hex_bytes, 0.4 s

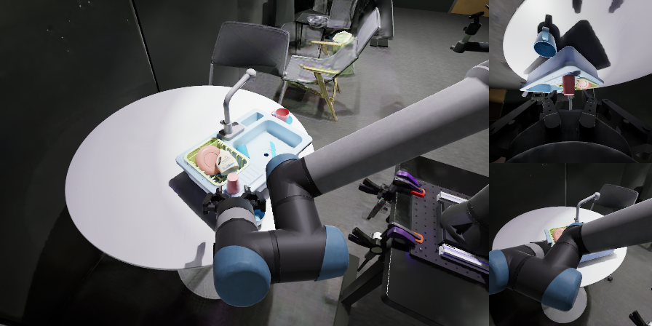R -28 488 347, -8 51 86, -100 -4 -7, 53. Camera 658, 0 74 67, 100 0 0

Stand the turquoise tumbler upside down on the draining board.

6D47CE8015C7A608A45F6
